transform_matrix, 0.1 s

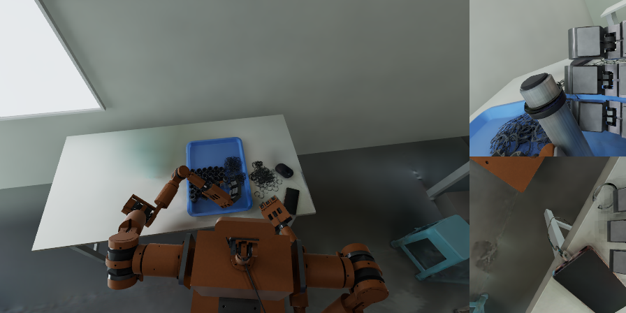R 306 -180 45, -28 -41 -87, -89 44 8, 86, tips -130 -42 141, -190 -136 122, -167 -168 125, -141 -194 112. L 541 105 66, 98 -17 -10, -15 -97 20, 26, tips -135 63 125, -126 99 122, -98 121 122, -74 144 110. Camera -166 12 1399, 56 4 -83, 6 -100 0
right matrix: -0.352 -0.894 -0.277 0.306 -0.797 0.442 -0.412 -0.180 0.491 0.076 -0.868 0.045; gripper: 0.086; thumb: -0.130 -0.042 0.141; index: -0.190 -0.136 0.122; middle: -0.167 -0.168 0.125; ring: -0.141 -0.194 0.112
left matrix: 0.135 -0.151 0.979 0.541 0.180 -0.968 -0.174 0.105 0.974 0.199 -0.104 0.066; gripper: 0.026; thumb: -0.135 0.063 0.125; index: -0.126 0.099 0.122; middle: -0.098 0.121 0.122; ring: -0.074 0.144 0.110

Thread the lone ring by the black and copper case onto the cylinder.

right matrix: -0.353 -0.896 -0.269 0.307 -0.798 0.438 -0.413 -0.181 0.488 0.069 -0.870 0.054; gripper: 0.085; thumb: -0.130 -0.043 0.140; index: -0.190 -0.137 0.124; ring: -0.140 -0.193 0.112
left matrix: 0.133 -0.148 0.980 0.540 0.181 -0.968 -0.171 0.105 0.974 0.201 -0.102 0.063; gripper: 0.025; thumb: -0.134 0.063 0.126
